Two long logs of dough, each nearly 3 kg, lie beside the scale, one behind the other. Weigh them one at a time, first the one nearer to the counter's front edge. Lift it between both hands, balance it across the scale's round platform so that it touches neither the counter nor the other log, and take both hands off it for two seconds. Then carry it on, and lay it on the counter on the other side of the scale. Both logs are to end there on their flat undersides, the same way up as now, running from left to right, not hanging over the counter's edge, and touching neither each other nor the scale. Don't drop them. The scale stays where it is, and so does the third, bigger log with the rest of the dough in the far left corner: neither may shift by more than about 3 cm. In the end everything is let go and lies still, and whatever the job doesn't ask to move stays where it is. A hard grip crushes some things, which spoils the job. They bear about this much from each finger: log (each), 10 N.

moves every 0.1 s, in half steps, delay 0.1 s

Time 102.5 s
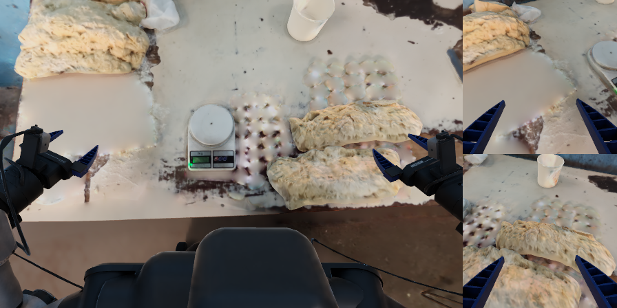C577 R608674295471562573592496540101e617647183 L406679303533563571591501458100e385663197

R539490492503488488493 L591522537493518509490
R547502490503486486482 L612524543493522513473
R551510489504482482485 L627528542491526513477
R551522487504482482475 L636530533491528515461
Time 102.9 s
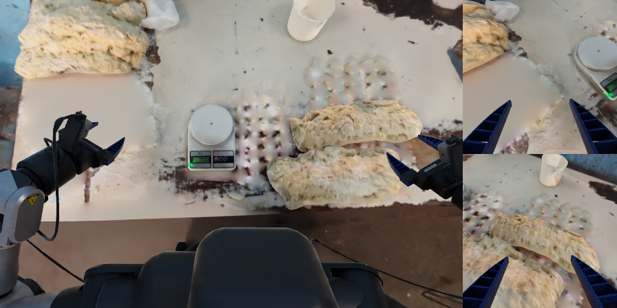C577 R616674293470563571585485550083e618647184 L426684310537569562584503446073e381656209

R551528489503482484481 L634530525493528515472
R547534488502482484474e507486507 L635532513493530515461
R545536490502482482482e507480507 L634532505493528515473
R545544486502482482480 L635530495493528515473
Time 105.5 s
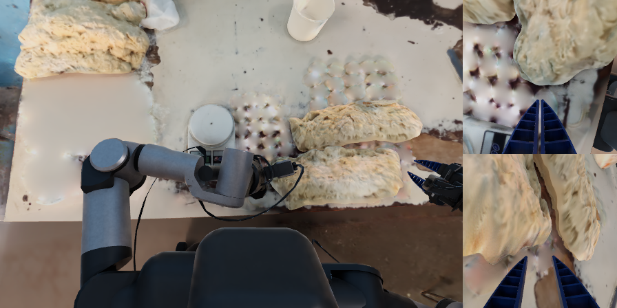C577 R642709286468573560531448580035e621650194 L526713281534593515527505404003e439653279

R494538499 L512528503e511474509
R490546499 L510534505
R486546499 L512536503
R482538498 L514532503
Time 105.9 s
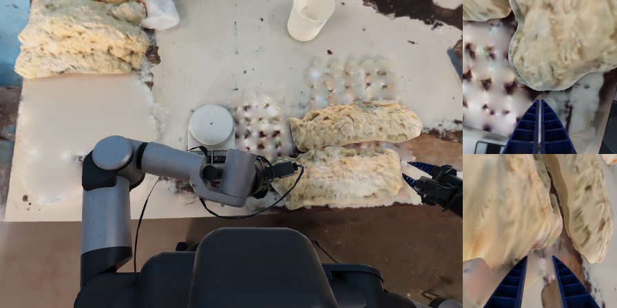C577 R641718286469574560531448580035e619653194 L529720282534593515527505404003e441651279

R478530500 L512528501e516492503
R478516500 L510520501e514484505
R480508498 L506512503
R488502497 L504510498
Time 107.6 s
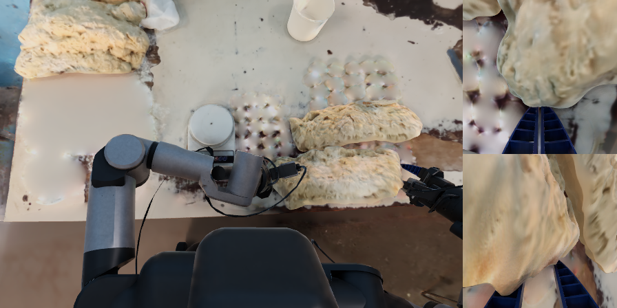C577 R636721286469573560531448580034e618655192 L531726282533593515528506404003e445649280

R477460512504496504500 L532446499503504488500
R475458514504496504500 L530446499503504488500
R461450512504496504500 L516438500503504488500
R449440513504496504500 L502428502501504488500
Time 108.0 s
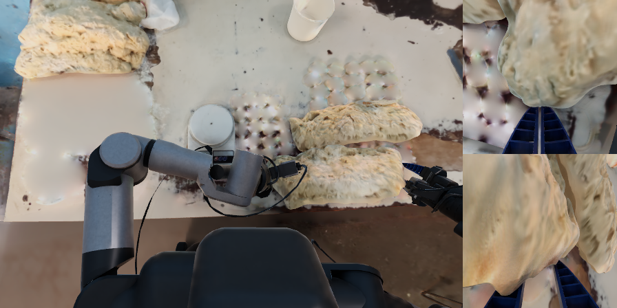C577 R633714286468573560532449580034e618652189 L528719283533593515528506404003e440645280

R424438517504494502500 L479426508503504488500
R408442517504494502500 L463430511505506488500
R382458519504494502500 L438448514505506490500
R370472520502494502500 L426460519503504488500
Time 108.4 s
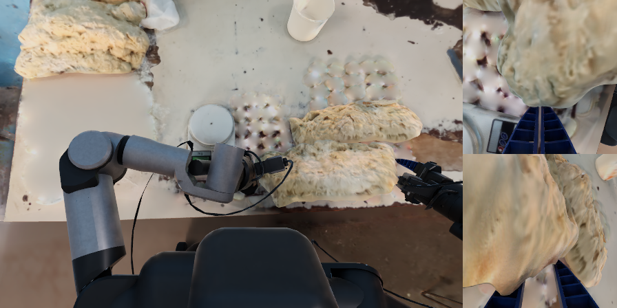C577 R620707289469573561533448579034e618648185 L515711285533593516527507404003e427640278

R353482522502494504500 L412474522503504490500
R349486526504494502500 L405478525503504490500
R343484529506492503500 L401480529503504490500
R342482531506492505500 L402480533503504490500
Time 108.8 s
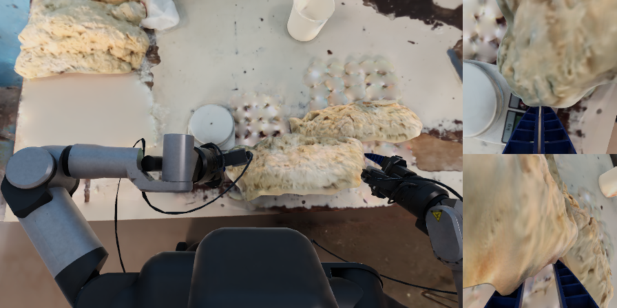C577 R595707293470574560533449579034e619645186 L490711290533593515526506404003e405635267

R344480539506492505500 L404480539505502490500e417488420
R343476545508490505500 L405482547505500490500e433490423
R342472551507490507500 L408482556503500490500
R342472553507490507500 L410482562503500492500
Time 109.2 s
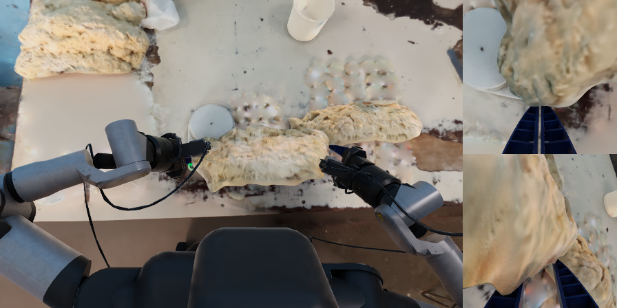C577 R569708300470574560534450579034e621649202 L464711298534593514524506403003e390632252

R347470564509490507500 L415480572505500492500
R351468572509490507500 L418480579505500490500
R366468578509492509500e441568637 L434480580505500490500
R378466577507492509500 L448482579505500492500
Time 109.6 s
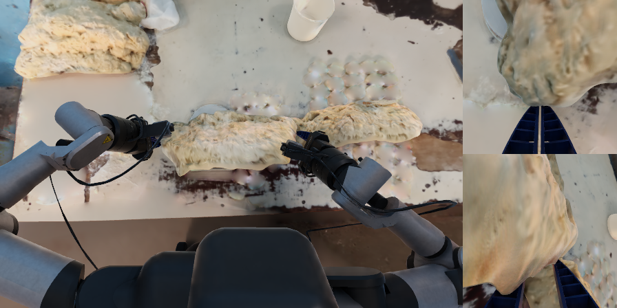C577 R546707313469574560533449579034e615662226 L441711311534593514524506403003e386631247

R405474567507492507500 L475484572505502490500e514534525
R420476561507494509500 L492486564503500490500e517536530
R440490541505496509500 L512496547505502490500
R449496529507494509500 L521506534505504492500
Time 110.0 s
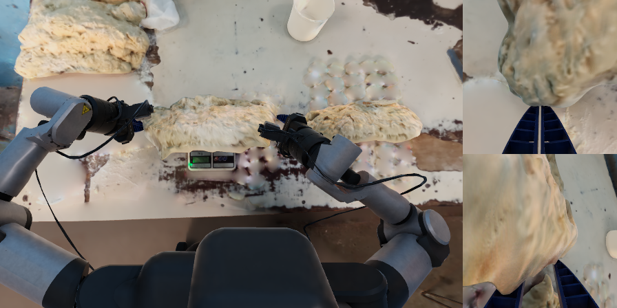C577 R536708324470574560533449579034e606668241 L431712322534593515526506404003e388635250

R458498516505494509500 L532506521505504492500
R461494510505494509500e495500508 L535506513505504492500
R463486505505494509500e499496506 L535500509503506492500
R466488499503494508500 L536496505501506492500
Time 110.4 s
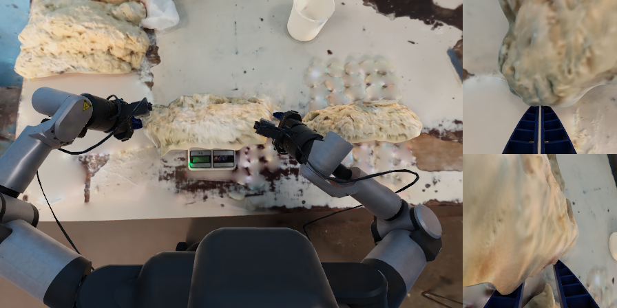C577 R535712326470574560532448579035e604669242 L430716324534593515526506404003e389637252

R474494496501496508500 L532496501501504494500
R480500494499496506500 L526500498500504496500
R488500499500498504500 L516498500500504498500
R498498502500500502500 L508498501500502500500
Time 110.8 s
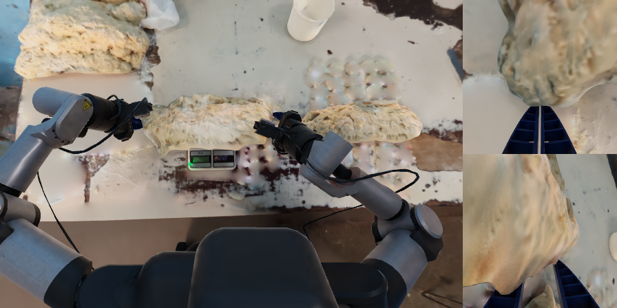C577 R535712326470574560533448579035e605669242 L430716324534593514526506404003e389638252

R508496503 L498498500
R516496503500500500500 L488498501
R524496504 L480498500
R526496504 L476502496
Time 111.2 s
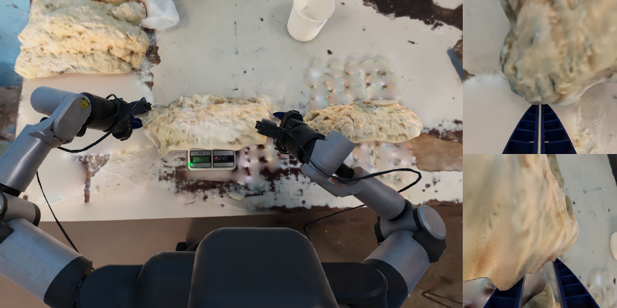C577 R537712326469574560532449580035e606667242 L428715325535593515525506403003e389637252

R522498504 L482502496
R516500503 L490502497
R508500501 L496502498
R504500500 L498502498
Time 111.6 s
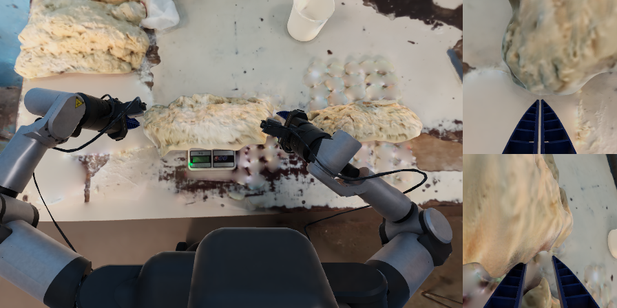C577 R539712327469574560533449580035e608666240 L426715324534593515525506403003e389637251

R504498502
R504498502
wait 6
R498502498496498504500 L500500498502498500500
R498502496489494505500
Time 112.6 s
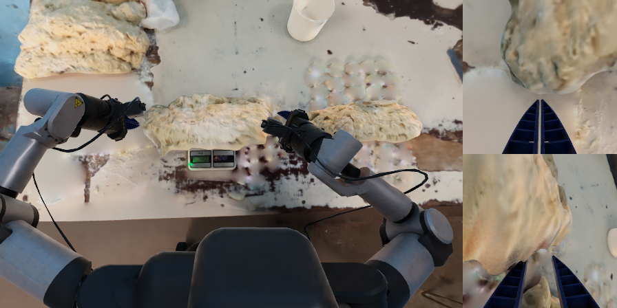C577 R539712326467575557532452582035e608665242 L426716324535593515525506403003e388637250

R498500498477490508504 L498498500506500501500
R496498498471488511500 L498498500510498501500
R500496502467486513506 L498498498512498501500
R498500498462484515500 L496500498512498503500
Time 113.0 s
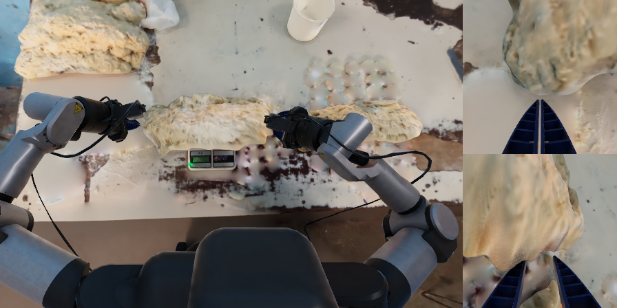C577 R538713323455583534525476594040e606661248 L426715324535591521526512404003e386636247

R498498502465486513506 L496500498510498503500
R494500499467488513500 L496500498510498501500
R492502499475490510500 L496500498508498501500
R494502499483494506500e487472531 L496500498
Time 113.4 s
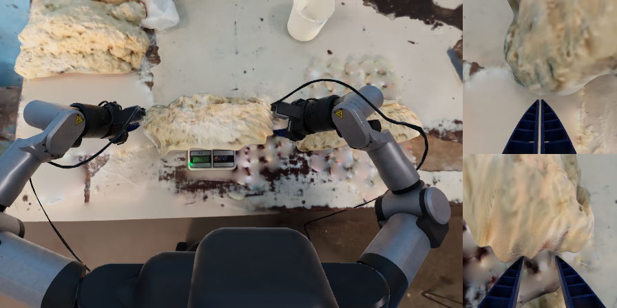C577 R537713323447584513518496598044e603658255 L426715324534590526528517405003e385635245

R494502497492498503500e498474516
R508504503
hold
hold
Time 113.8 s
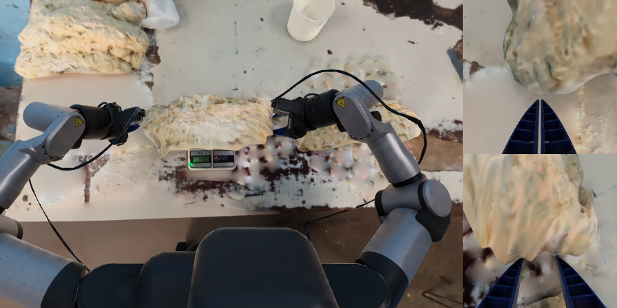C577 R537713322445583510517500598044e602655257 L426715324534590527528517405003e384634244

hold
hold
hold
R498504500 L502502500
R494508499 L506504501
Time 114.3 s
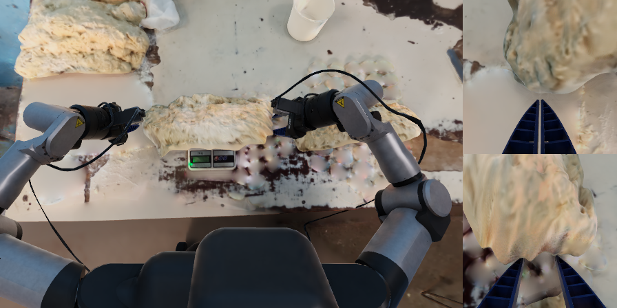C577 R537713323445583510517500598044e601655257 L425715324534590527528518406003e384634244

R482510498 L512506499
R472510497e495490510 L518510500
R474506496e497484510 L516508502
R486502497 L514504501
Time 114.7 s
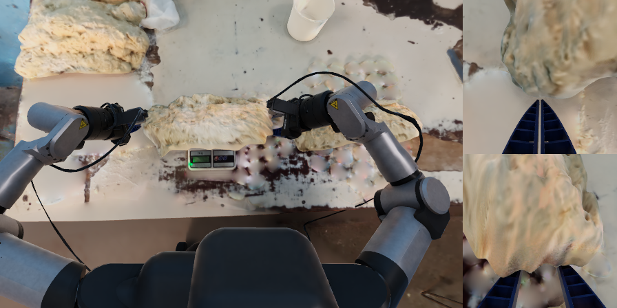C577 R533715323445583510518500598044e601655258 L427716324533590527528518406003e385635244

R488498497500498502500 L520500502
R484496497 L528500501502502498500
R476492494499496506500 L532496501502504496500
R469490491499494508500e497492506 L532496499501504494500
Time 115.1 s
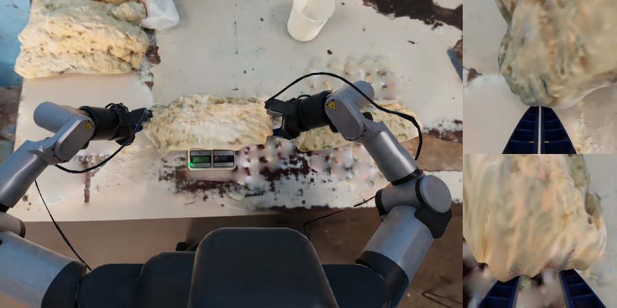C577 R532715323445583510517500599045e601653259 L430716324533590528528519406003e385635245

R468486495499496508500e499488506 L534490503501504492500
R468482497501496508500 L535486507503504492500
R468476497503496508500 L535478509503504492500
R468468499503498508500 L535472511505504492500
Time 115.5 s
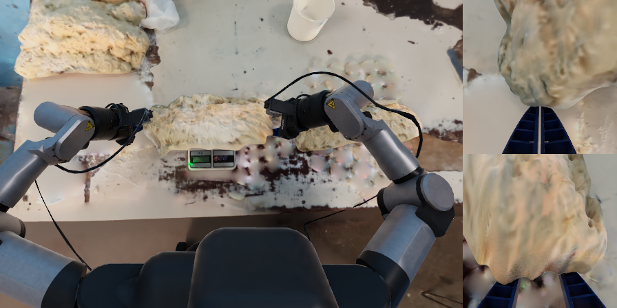C577 R532714322445583509517500599045e601652259 L430716324533590527527518406003e385635245

R470462499503498508500 L535464511505504492500
R470456501503496508500 L535454511505502490500
R466458501503496508500 L531456511505502490500
R464462501503498510500 L527462511507502491500
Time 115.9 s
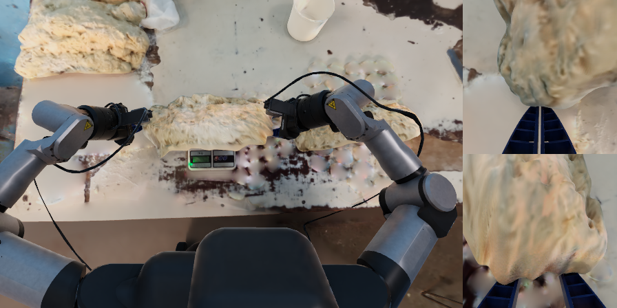C577 R531712322445583509517500599045e602651259 L429714323533590527527518406003e385634244

R449464487503498510500 L512466499505504492500
R434464478503498508500e500486504 L495466489505504492500
R407466461503496508500e495490508 L466470473505502492500
R392466448503496508500 L451474461505502490500
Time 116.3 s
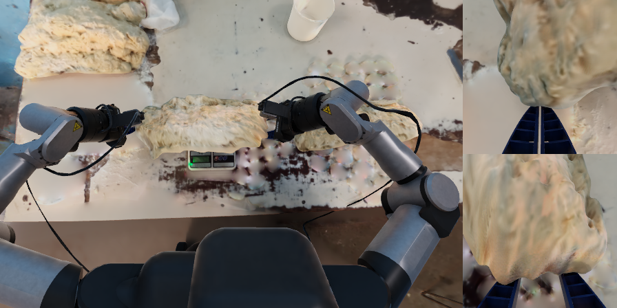C577 R522710315445583509518502598045e601650260 L420711318534590527526519405003e382628237

R371466438505494509500 L430480451503500492500
R362470429505494511500 L419484446501500494500
R355470424505494513500 L413486444501498494500
R357470422503494510500 L413488444503498492500
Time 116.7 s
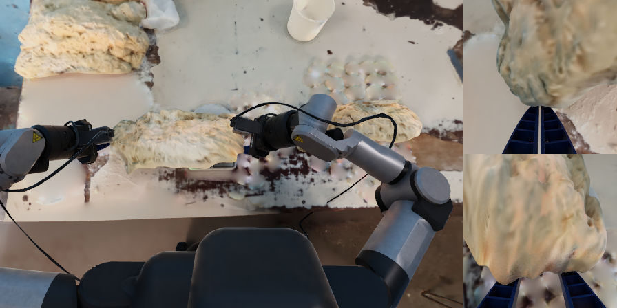C577 R504710304446583510519501598045e596652263 L401710306534590527525519405003e380620228

R355468422503494510500e426534535 L411492441501498492500
R355470420505494511500e414536534 L411494439499498494500
R357470418503494512500 L413492440499500494500
R361470419501494512500 L415492440499500492500
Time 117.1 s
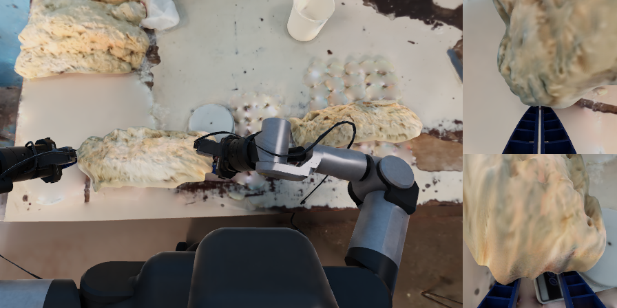C577 R480709289445583511520501598045e581657269 L378710292533590527524519405003e380615223

R371472423501494510500 L423494446501500490500
R378472430503494510500 L430496453503500490500
R403486445503494508500 L453508467503498492500
R422498456501494510500 L472518479501498492500
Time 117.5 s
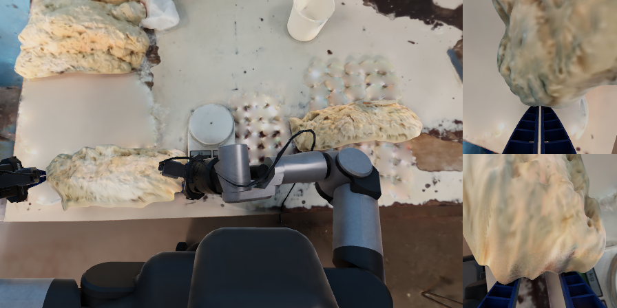C577 R459710276444582511519500598045e564661273 L357712280533591527525519405003e379620223

R448516473499496508500e470502501 L499532494501500490500
R460524482499498510500e484504498 L512540503503502490500
R469522491503498508500 L523538510505502490500e494546499
R471516491501498510500 L525534512503500490500e496542498
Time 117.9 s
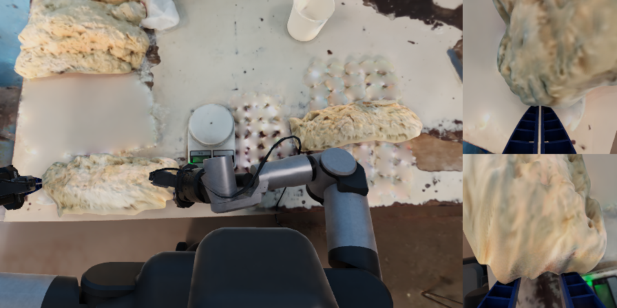C577 R457718274445583511519499598045e560662273 L355720278533590527525519405003e378627224

R469504491499496512500 L525526510503500490500
R469496491499496512500 L525518508503502490500
R471488491499498510500 L525506508503504492500
R475484490499498508500 L527500509501504492500
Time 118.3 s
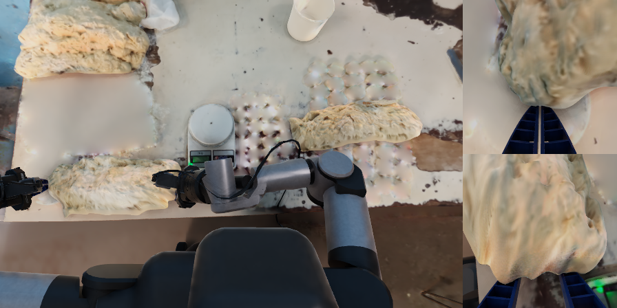C577 R457724274445583510519500598045e560665271 L355725278534590527526519405003e378632224

R481486492499498506500 L524502504501504492500
R486492495500498504500 L522504502499502494500
R492492497500498502500 L512502501500500496500
R498494500500500500500 L502498500500500500500
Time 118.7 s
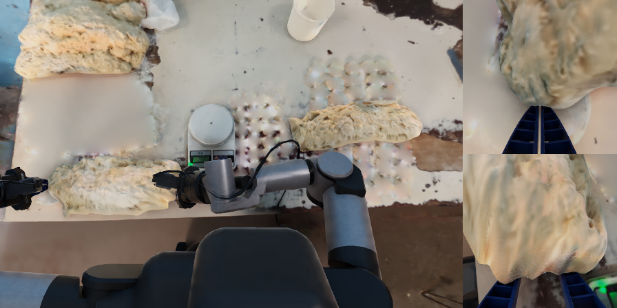C577 R457724274446583510519501598045e560665271 L355725278534590527526518405003e378632224

R504494500 L496494498
R510492501 L488492497
R506492501 L490494501
R500494500 L498500504
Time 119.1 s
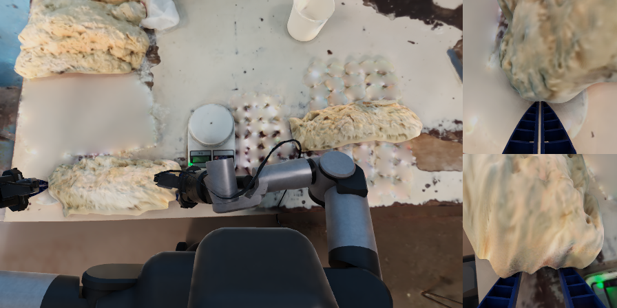C577 R459723274446583510519500598045e561664271 L353724277534590526526518405003e378633224

hold
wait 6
R504494498 L496494498
R510488497 L492486495
R520478498 L487474493
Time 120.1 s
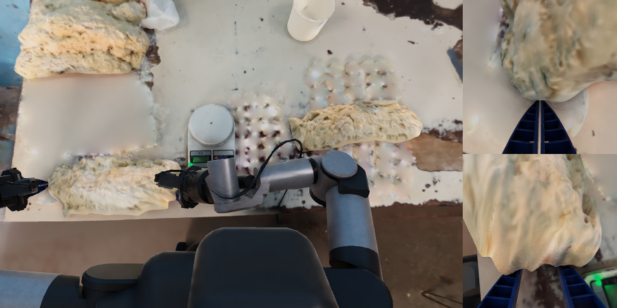C577 R460721273445583509518501598045e564663272 L353723276535590526526517405003e378633224

R528472501 L481464492
R534470503 L482460498
R536472505502502498500 L487460505
R539482510504500496500 L504464518
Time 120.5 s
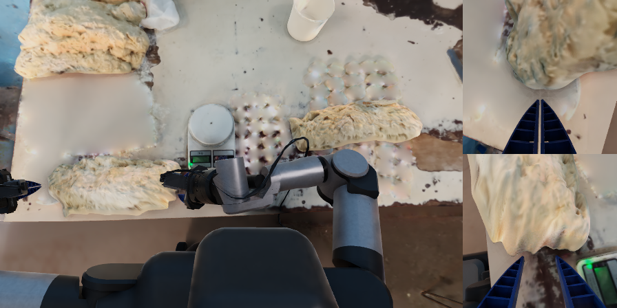C577 R465716273445583510519501598045e568661272 L350716275535590526526518405003e378630224

R541490514505500494500 L519472528
R554492521505500492500e542466504 L542474542502502498500
R566490526507498493500e552460501 L555474551
R585488534509498491500 L576472567502502498500
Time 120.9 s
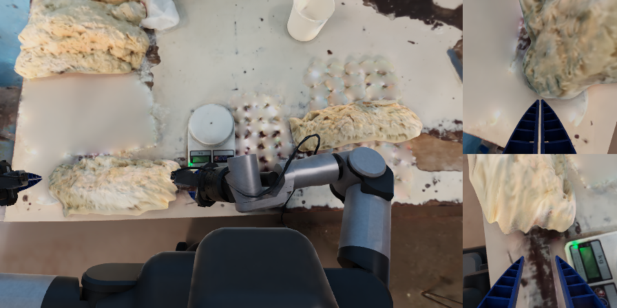C577 R478713277449585512517496598045e579654272 L360711285536590527526518405003e379624225

R595486535507500489500 L591472577502504496500
R610480543509500489500 L609474585503504494500
R620476546511498487500 L618476590505504494500
R630476546511500487500 L632480591505506494500
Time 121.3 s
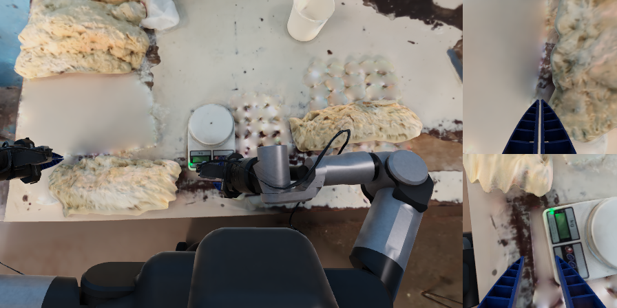C577 R497710283455588516514490598045e593645267 L378707300538589527526517405003e379622227

R634476547511500487500 L636484587503504494500
R640476545511500485493 L639484583505504492496
R640476545511500485493 L639486577505506492500
R640478545511502485493e564456418 L640490567505506494500e511554549
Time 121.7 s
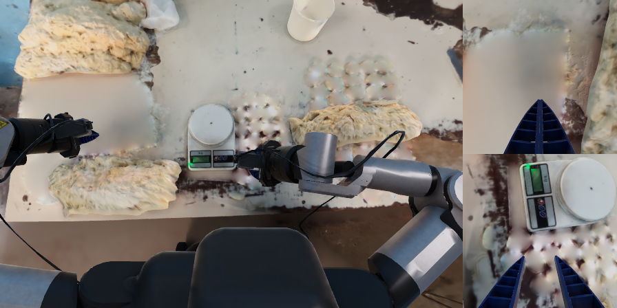C577 R528704293463590523509479597038e611632251 L409704318542587527525518405000e381629235

R641478543511502485500e552458417 L641490564505506494500e519556554
R641480539511502485500 L640492553503504492500
R643480542511502485500 L640494547503504492500
R645482540509502485495 L639498539503506494500
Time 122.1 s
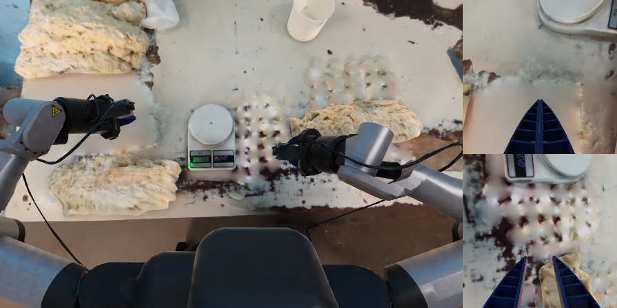C577 R555699301471591530504470595035e619621236 L437704329546584528525518405000e387638247

R647482540509502485495 L639500533503506494500
R647484536509502485500 L640500525503504494500
R645486534511502485500 L637500519503504494500e551542553
R646490532509502485500 L638502511503504494500e556544549
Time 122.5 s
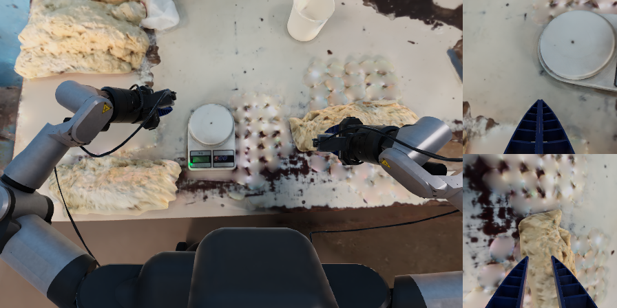C577 R580695308479591536499463593032e621612226 L461705334549583528523518405000e395644257

R648492528507502485500 L638502505501504492500
R648494530509504487500 L637504497503506492500
R648498528509504487500 L635504493503504494500
R648504524509502485500 L636508483501504494500
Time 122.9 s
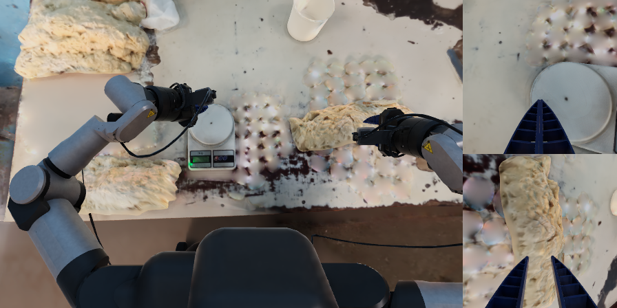C577 R612694315488589544492455589032e621609222 L492706334554580528523518404000e409652267

R646506524509502485500 L639506479503504494500e575536533
R643512522509502487500 L633510470503504494500e578538527
R637520521509500489500 L632510464501504492500
R627530516507502489500 L620512463501504494500
